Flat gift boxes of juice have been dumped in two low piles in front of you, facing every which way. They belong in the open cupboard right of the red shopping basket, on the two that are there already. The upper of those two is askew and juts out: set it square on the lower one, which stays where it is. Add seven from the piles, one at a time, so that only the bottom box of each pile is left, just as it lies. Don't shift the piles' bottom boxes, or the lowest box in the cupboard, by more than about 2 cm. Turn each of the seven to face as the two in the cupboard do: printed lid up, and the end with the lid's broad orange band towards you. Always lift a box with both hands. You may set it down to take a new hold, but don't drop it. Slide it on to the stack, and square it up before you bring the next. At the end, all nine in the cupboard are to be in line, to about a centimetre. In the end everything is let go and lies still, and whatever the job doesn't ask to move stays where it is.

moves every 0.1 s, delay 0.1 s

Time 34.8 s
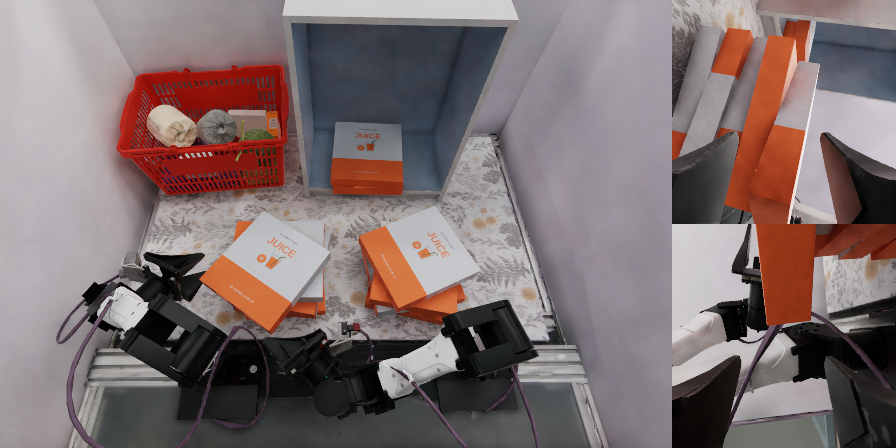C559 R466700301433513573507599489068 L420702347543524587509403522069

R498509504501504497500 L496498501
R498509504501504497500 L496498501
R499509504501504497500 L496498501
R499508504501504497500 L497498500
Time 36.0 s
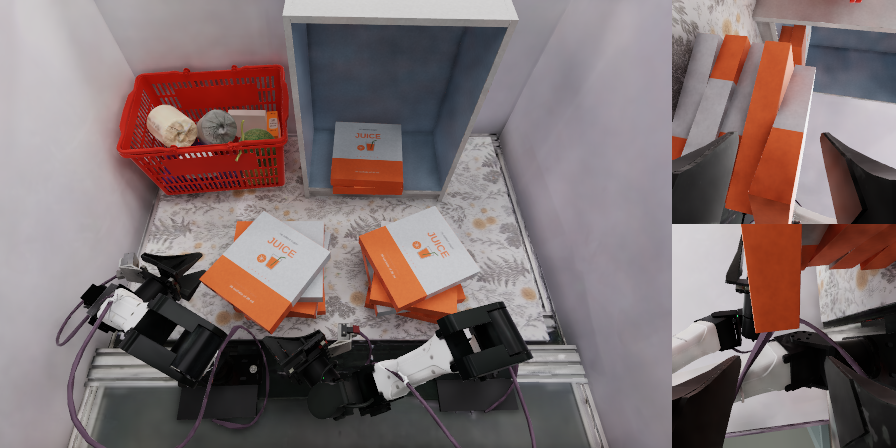C559 R466703302436514576509599490070 L419702347542521588508402520071

R496500520500499501513 L512499492490513506512
R498505525501499499500 L517498488490515509500
R499507526501498498500 L524502483492511507500
R500510522502497496500 L526505481493508505500
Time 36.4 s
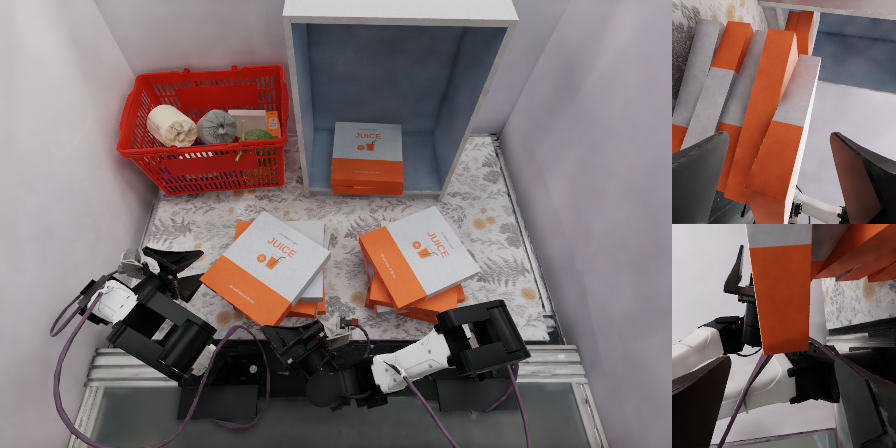C559 R465701309438513577506599489084 L421701346549527583512404525085

R501512517502496496500 L524505482495505504500
R501510512501495496500 L521505484496504503500
R500508509501496497500 L516504487497503502500
R499506508501496498500 L512503490497502502500
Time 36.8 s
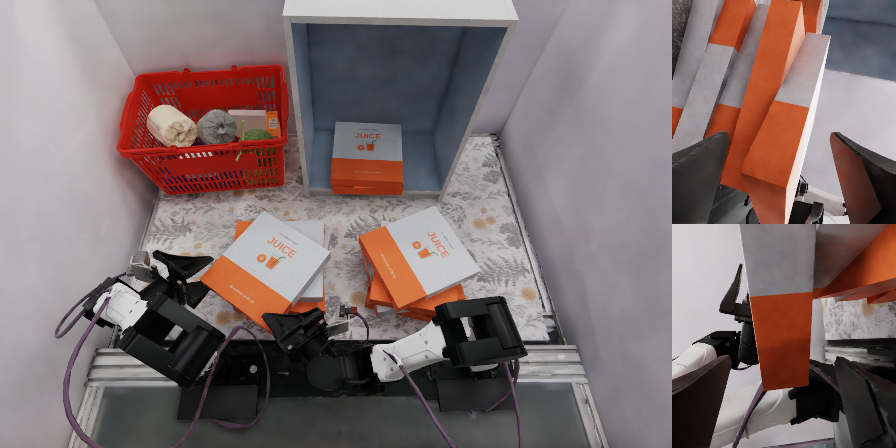C559 R465702314438514577508599489084 L427702342551529581514404526085

R498503508501497499500 L510503491498501502500
R498502508 L510501492499501503500
R497502508500498499500 L509501493
R497501508 L509501493499501502500
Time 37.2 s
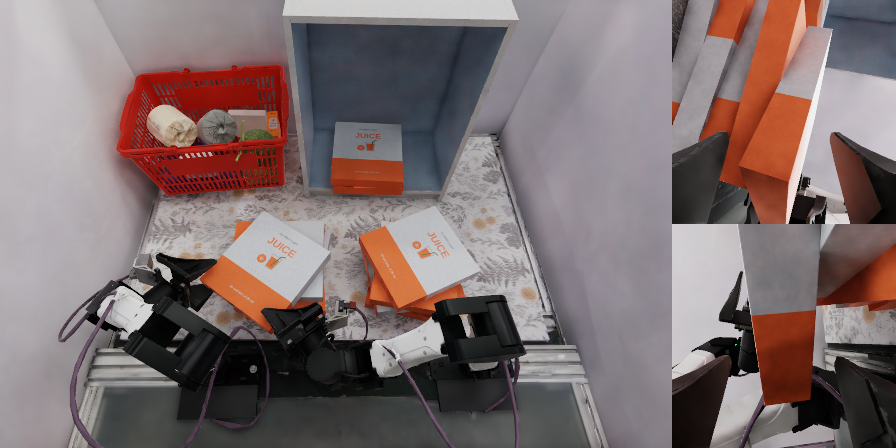C559 R464702316438514577508599489084 L428702341550529582514404525085

R497500506 L508501494
R497501503 L506501495
R497500501 L505500496
R497500500 L504500496
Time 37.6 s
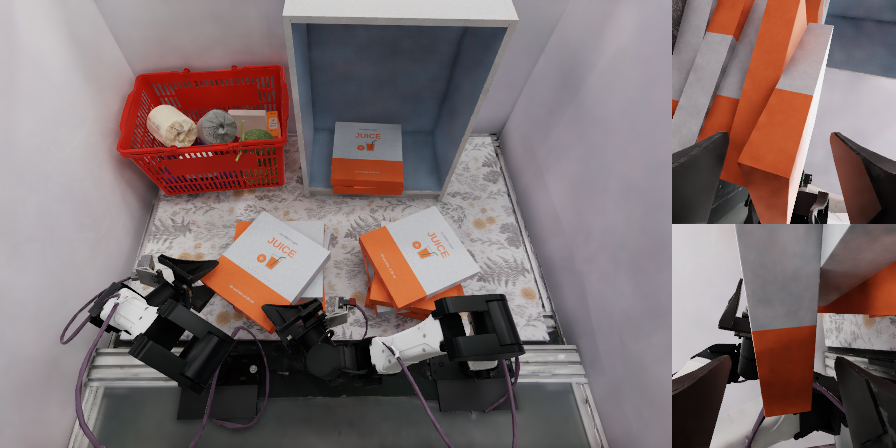C559 R464702318438514577508599489084 L429702341550529582514404525085

R497500500 L504500496
R497500500 L504500497
R498500500 L503501497
L501502498
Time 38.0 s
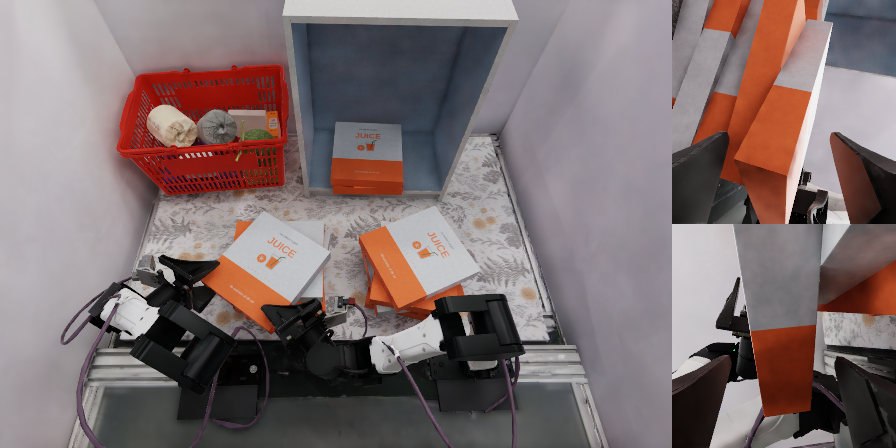C559 R464702318437514576509599489084 L430701340550529582515404525085

L501502499
hold
hold
hold
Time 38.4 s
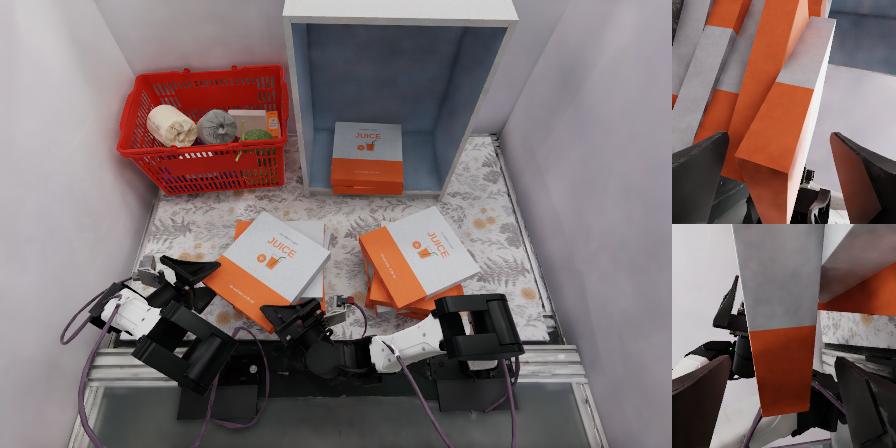C559 R464703318436515576510599489084 L430702340550530581516405526085

hold
hold
R500499501500501502460 L499500501500500500460
R500499501500501501460 L499500501500500499460
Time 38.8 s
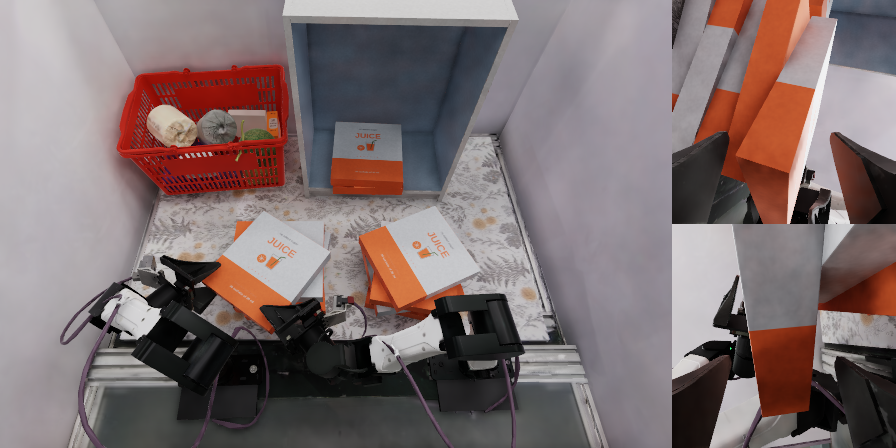C559 R464702318436514576510599489074 L430702340550530581516405526074

R500500501500501501460 L499500501500500500460
R501501501500501500460 L499499501501500499460
R501501501500501500460 L499499501501500499460
R501501501500501500463 L499499501501500499460
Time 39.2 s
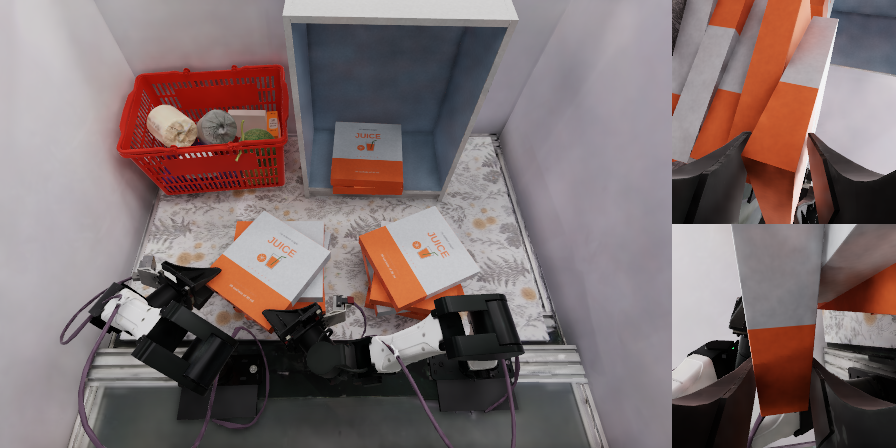C559 R463702318436514576509599489038 L430702340550531581516405526046

R501501501500501500463 L499499501501500499460
R501502501500501500463
R503484506 L499482509503500502490
R504466512500501501490 L498466518506501505490
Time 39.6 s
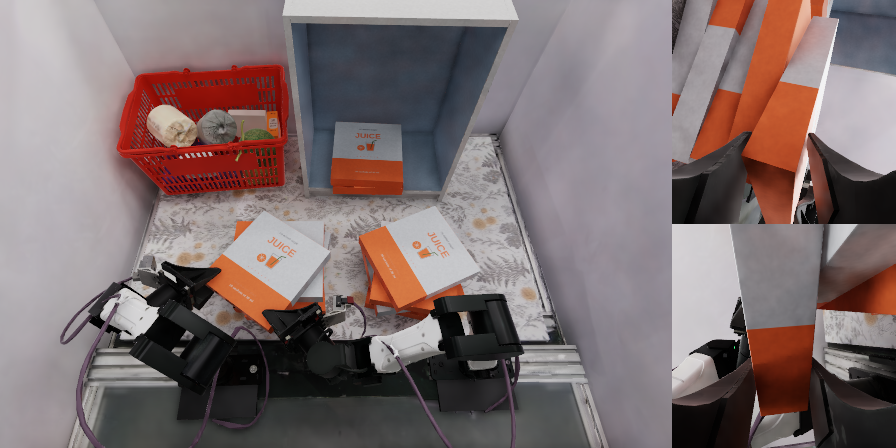C559 R463702318436513576508599490037 L430702340551530581516405526046

R509467520500501499490 L503466524503500504490
R514474523500499496490 L508473526500499501490
R516484526502499494490 L509480528501497499460
R517490529502499494490 L508483531502496498460
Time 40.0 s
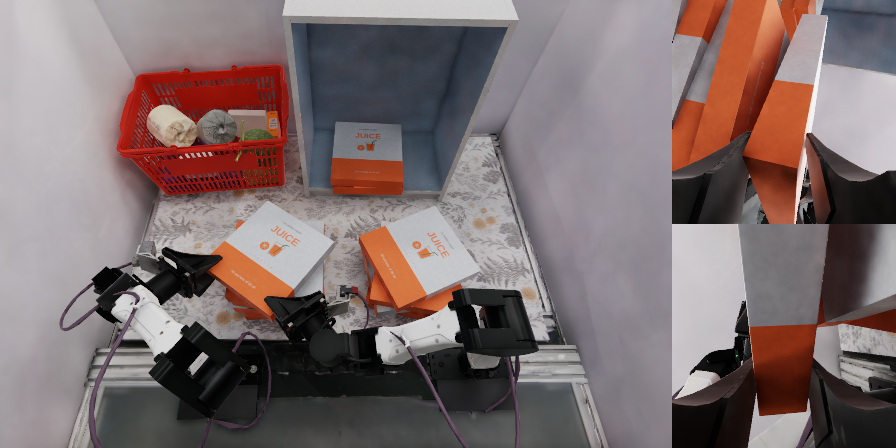C559 R465694323438513578505599488037 L432694345552530580517405525043

R520489533503502497490 L509484531505494497460
R522485536505505500490 L509480530509492495490
R519485528505505501490 L507479524511493497490
R522484528506507501490 L509474524514493497461
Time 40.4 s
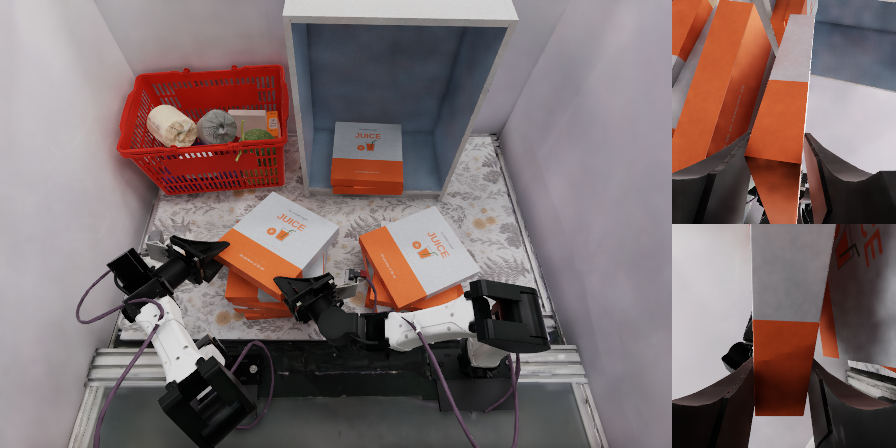C559 R471690334443511581501599487036 L436693354548528583510404527039

R526484531506508501490 L513470525517494497463
R529485532507509500490 L515473524516494496464
R535484534507511500490 L518471523517492495465
R539483534506512500490 L521466522519492496465
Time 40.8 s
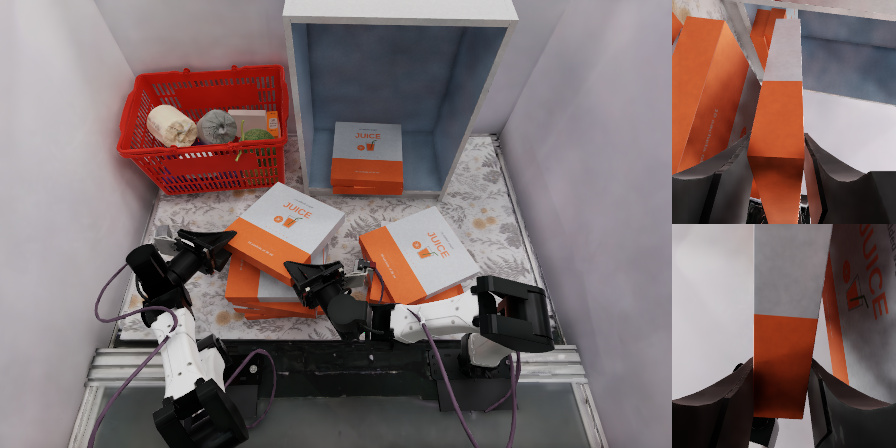C559 R476688342448508585498599489036 L440690360544520588505402520036

R541482533506512501490 L523466519519491496490
R545486531503513500490 L526463516516491496490
R548490529501513500490 L529461513514491496490
R548492526499513500490 L529461510511491496490
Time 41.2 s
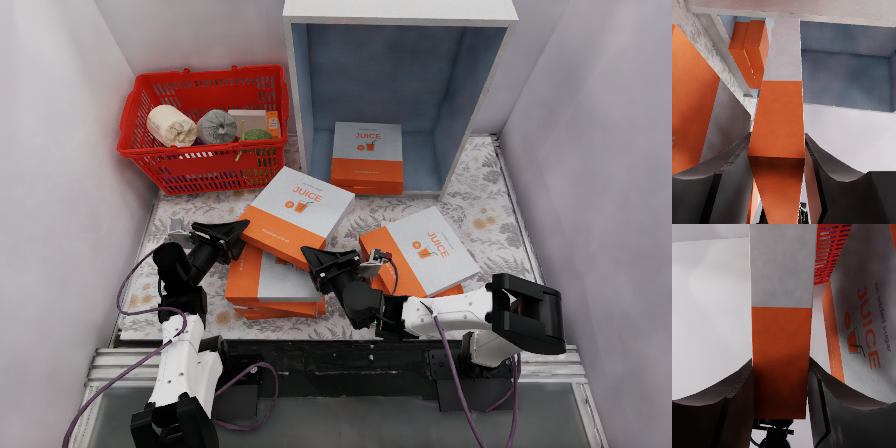C559 R485687349455507589498600491035 L448688365538514591503401514036

R552493522499513500490 L533465507509491496490
R554494519498514500490 L535468505507490496490
R553495517498514501490 L534470503506491496490
R554496514498515500490 L536469500506491494490
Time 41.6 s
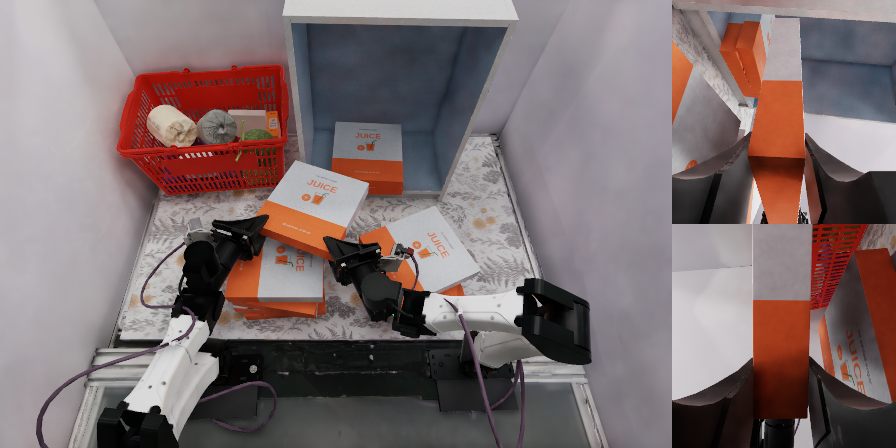C559 R500686355464510593499599489035 L461686368530514594502401514036

R555498512498515500490 L538468498507491493490
R555499511499515500490 L538467496508491493490
R556499509499515500490 L539467494508491492490
R556499508499515500490 L540467492508491492490
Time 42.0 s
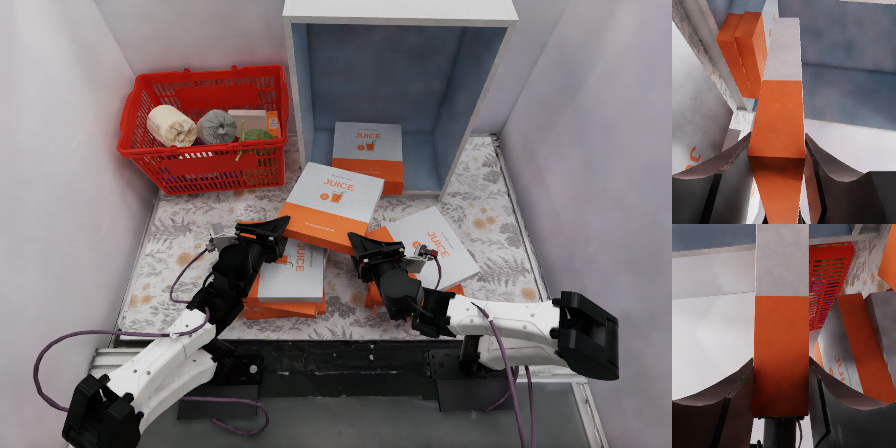C559 R511686357472513595499599486035 L471687367523517596502401517036

R555500507499516500490 L540468492507491491490
R555500506499516500490 L540472491506491493490
R552500506499515500490 L538475491505491494490
R548501506499514499490 L534478491504492495490
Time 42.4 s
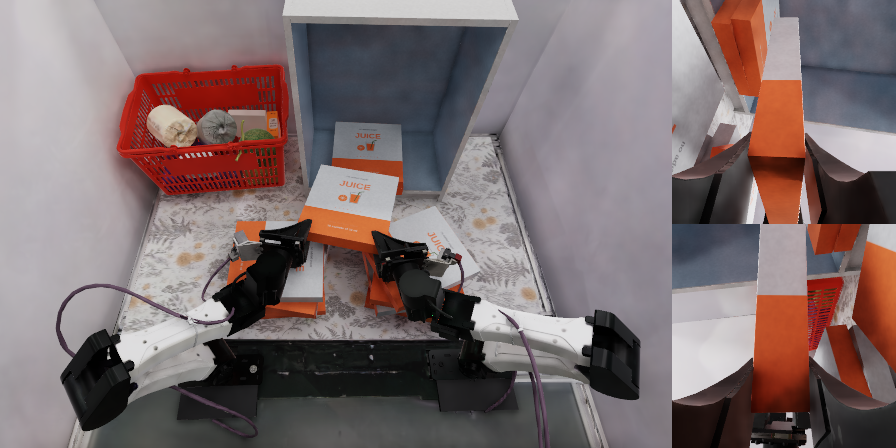C559 R527686358482515597500599484035 L485687364514518597501402518036

R542502506499513500490 L529481492503494495490
R535501507499511499490 L523483494503495495490
R530502508500510499490 L519486495502496496490
R527501508500509500490 L517487496502496497490
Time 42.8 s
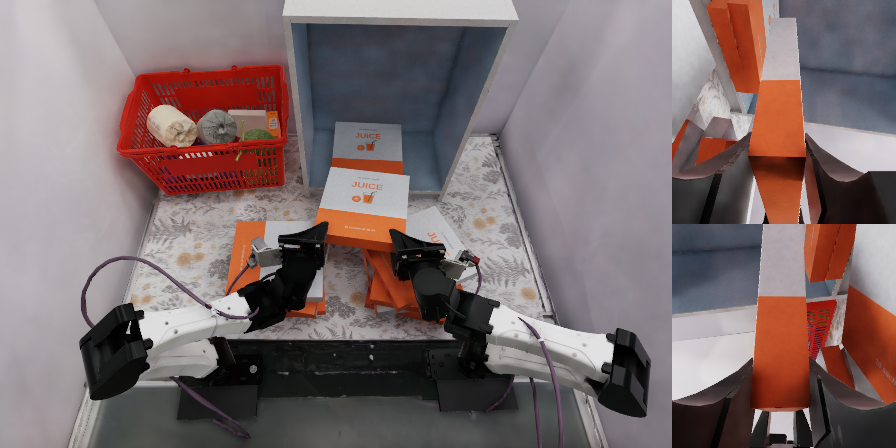C559 R534686359488517598501599483035 L492687363509518598500402518036

R524500507500508500490 L514486496502497497490
R522499506501507500490 L513487496502497498490
R520498506501507500490 L511488496502497498490
R519497506501507500490 L511489496502497498490
